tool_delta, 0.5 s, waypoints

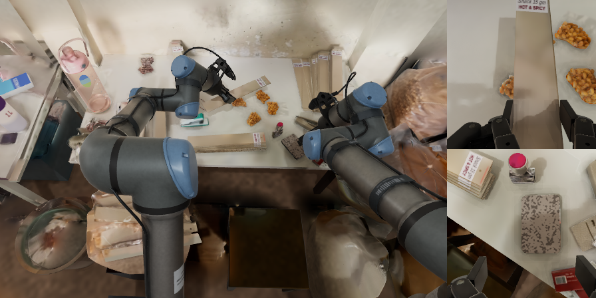R 315 827 512, -25 96 15, 84 14 52, 87. L 33 853 741, 53 79 31, 52 -1 -85, 49. Camera 958, 1 87 49, 100 -1 0

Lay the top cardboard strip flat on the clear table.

R500500500500500500501 L523403579504500495489
